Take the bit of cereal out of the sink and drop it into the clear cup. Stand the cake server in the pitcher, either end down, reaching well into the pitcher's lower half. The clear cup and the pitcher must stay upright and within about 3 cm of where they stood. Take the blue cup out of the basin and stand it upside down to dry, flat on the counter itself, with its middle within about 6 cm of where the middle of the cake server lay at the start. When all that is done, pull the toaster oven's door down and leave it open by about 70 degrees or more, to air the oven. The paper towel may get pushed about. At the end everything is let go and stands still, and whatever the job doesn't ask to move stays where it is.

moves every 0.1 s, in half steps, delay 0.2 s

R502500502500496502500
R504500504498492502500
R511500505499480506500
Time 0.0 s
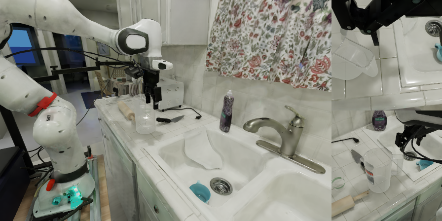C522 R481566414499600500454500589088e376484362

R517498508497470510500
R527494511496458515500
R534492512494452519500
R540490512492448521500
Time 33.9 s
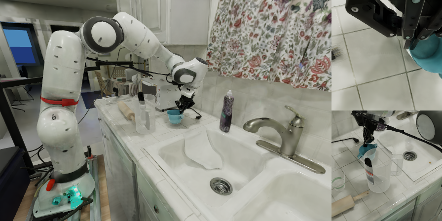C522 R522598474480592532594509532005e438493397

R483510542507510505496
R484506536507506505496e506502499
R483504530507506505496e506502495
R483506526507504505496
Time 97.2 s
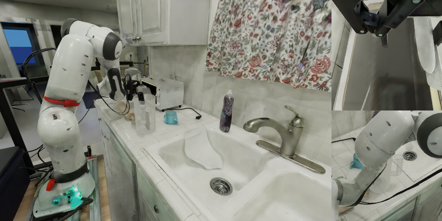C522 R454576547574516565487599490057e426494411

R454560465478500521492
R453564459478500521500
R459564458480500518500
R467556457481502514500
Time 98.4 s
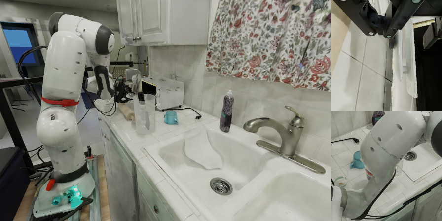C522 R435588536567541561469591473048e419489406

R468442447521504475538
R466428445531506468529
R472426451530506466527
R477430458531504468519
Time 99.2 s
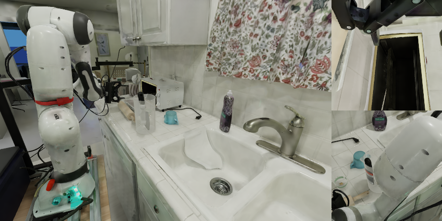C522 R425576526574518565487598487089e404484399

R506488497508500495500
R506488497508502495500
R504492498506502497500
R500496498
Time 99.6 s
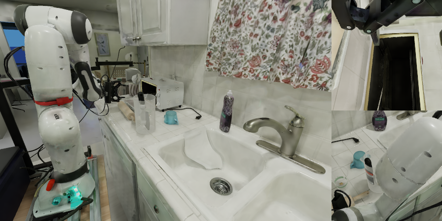C522 R426575525574516565489599489089e403484398

hold
hold
hold
hold
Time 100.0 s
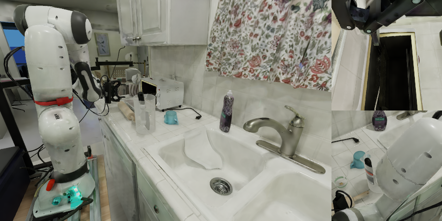C522 R426574525574514565489599491089e403484398

hold
hold
hold
hold
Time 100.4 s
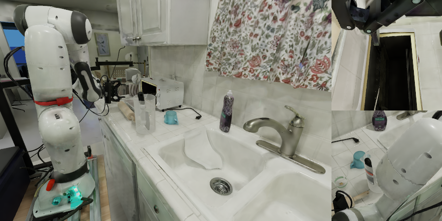C522 R426574525574514565489599491089e403484398

hold
hold
hold
hold
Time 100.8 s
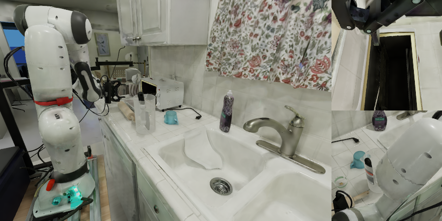C522 R426574525574514565489599491089e403484398

hold
hold
hold
hold
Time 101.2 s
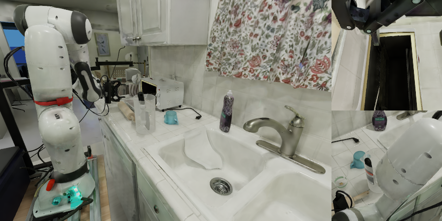C522 R426574525574514565489599491089e403484398

hold
hold
hold
hold
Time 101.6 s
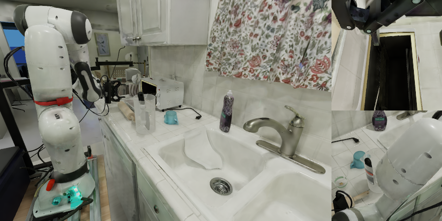C522 R426574525574514565489599491089e403484398

done
